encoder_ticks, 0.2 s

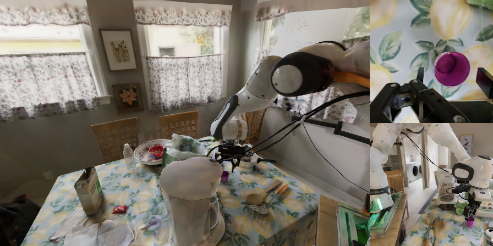R joints -5 39 -18 -111 33 140 15, 549 -195 72, -2 19 -98, 87 49 8, 70. Camera 228 477 663, 63 -69 -36, -75 -66 -7
1997,2493,1842,782,2424,3640,2218,70

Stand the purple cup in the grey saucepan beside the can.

1984,2509,1857,798,2440,3645,2211,70
